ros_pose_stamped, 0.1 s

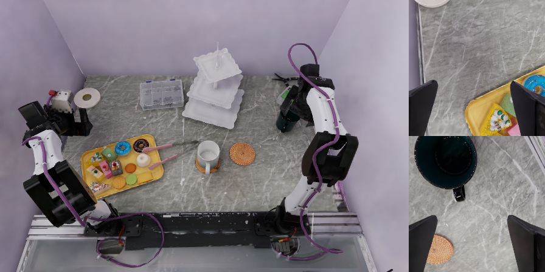R 375 -387 158, 32 -30 -90, -60 -80 5, 90. L 342 454 160, 80 -9 -59, -11 -99 1, 90. Camera -183 4 944, 52 -3 -86, -1 -100 2
right_pose: {position: {x: 0.3750, y: -0.3870, z: 0.1581}, orientation: {x: 0.926, y: -0.303, z: 0.203, w: 0.093}}
right_gripper: {position: 0.0896}
left_pose: {position: {x: 0.3418, y: 0.4541, z: 0.1600}, orientation: {x: 0.889, y: -0.046, z: 0.454, w: 0.029}}
left_gripper: {position: 0.0897}

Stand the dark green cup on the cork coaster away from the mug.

right_pose: {position: {x: 0.4166, y: -0.4155, z: 0.1597}, orientation: {x: 0.939, y: -0.198, z: 0.274, w: 0.063}}
right_gripper: {position: 0.0904}
left_pose: {position: {x: 0.3416, y: 0.4539, z: 0.1597}, orientation: {x: 0.890, y: -0.046, z: 0.454, w: 0.030}}
